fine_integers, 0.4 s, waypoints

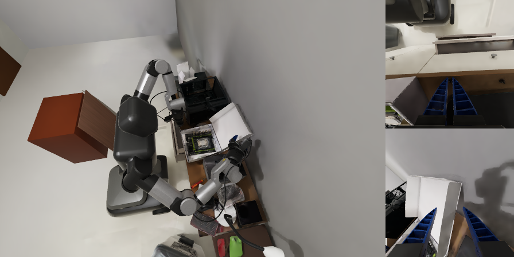R 612 -82 216, 60 70 -39, 63 -72 -31, 66. L 258 236 14, 6 1 -100, 2 100 1, 10. Camera 219 -460 1120, 10 50 -86, 98 -20 0
61200,-8200,21552,-21269,-5579,-12053,6597,25755,23567,1368,246,30773,134,1022

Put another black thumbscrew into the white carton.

61190,-8203,21542,-21275,-5590,-12046,6610,25628,24482,5110,69,30768,260,0
